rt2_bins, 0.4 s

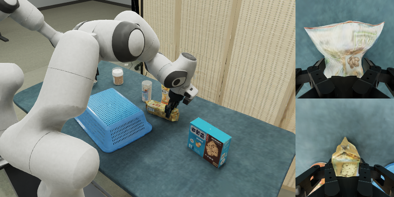R 640 -103 36, -5 21 -98, -98 -19 1, 40. L 542 486 26, 0 0 -100, -87 50 0, 79. Camera -112 -692 754, 59 59 -55, 70 -71 0

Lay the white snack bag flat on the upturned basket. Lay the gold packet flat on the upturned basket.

0 128 128 145 128 128 128 136 128 127 144 128 128 128 19
